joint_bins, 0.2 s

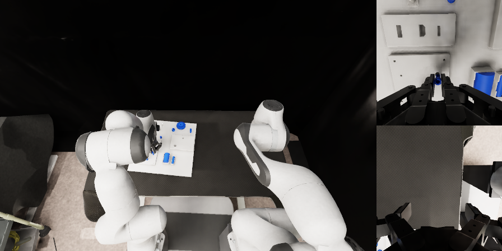R joints -1 -41 0 -154 0 111 45, 320 -251 308, -3 1 -100, -100 1 3, 85. L joints 11 16 -9 -139 4 149 -41, 462 256 52, -10 -1 -99, -10 -100 2, 11. Camera -154 41 1202, 57 0 -82, 0 -100 0

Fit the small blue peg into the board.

128 128 128 128 128 128 128 255 128 131 128 132 129 127 127 1
